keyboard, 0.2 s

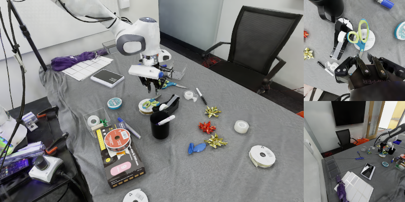R -26 548 695, 0 100 -2, -90 1 44, 38. Camera 628, -4 66 75, 100 6 0

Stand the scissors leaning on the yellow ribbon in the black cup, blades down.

> f2 x1
